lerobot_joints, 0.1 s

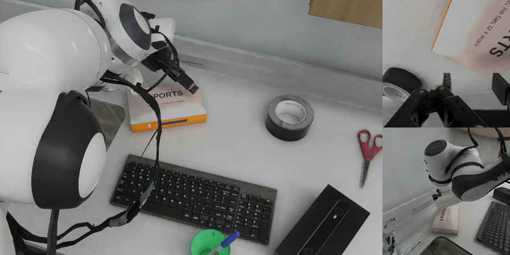R joints -2 30 7 -96 -48 127 73, 720 -49 87, 22 -52 -83, 65 71 -27, 54. Camera 76 -250 808, 57 17 -80, 28 -96 0
{"j1.pos": -1.6, "j2.pos": 30.0, "j3.pos": 7.2, "j4.pos": -96.2, "j5.pos": -47.7, "j6.pos": 127.3, "j7.pos": 72.6, "grip.pos": 65}

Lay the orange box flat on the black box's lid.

{"j1.pos": -8.5, "j2.pos": 36.2, "j3.pos": 9.5, "j4.pos": -85.9, "j5.pos": -31.8, "j6.pos": 125.8, "j7.pos": 71.4, "grip.pos": 74}
